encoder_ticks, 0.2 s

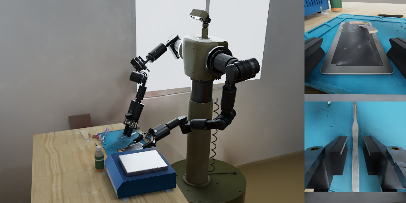R joints -33 100 24 -63 30 80 45, 493 -1 21, 40 14 -91, 32 -95 -1, 22. L joints -79 -109 151 -60 99 80 -105, 474 154 14, 93 28 -23, 28 -96 0, 78. Camera 943 1679 859, -32 -88 -34, -94 34 0
1670,3188,2321,1327,2387,2961,2558,22,1147,805,3766,1362,3170,2959,850,78

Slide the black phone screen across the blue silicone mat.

1668,3187,2321,1324,2385,2959,2558,16,1144,797,3763,1375,3172,2964,844,72
